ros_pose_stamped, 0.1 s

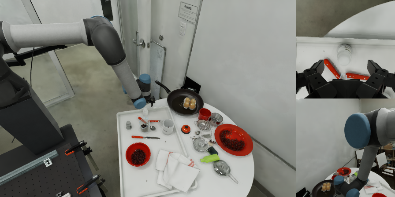R 649 -27 100, 0 0 -100, 90 -43 0, 85. Camera 175 -684 1019, 42 56 -71, 80 -60 0
pose: {position: {x: 0.6487, y: -0.0272, z: 0.1001}, orientation: {x: 0.844, y: 0.536, z: 0.000, w: 0.002}}
gripper: {position: 0.0850}

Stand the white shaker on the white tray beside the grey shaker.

pose: {position: {x: 0.6476, y: -0.0272, z: 0.0944}, orientation: {x: 0.844, y: 0.536, z: -0.001, w: -0.001}}
gripper: {position: 0.0600}
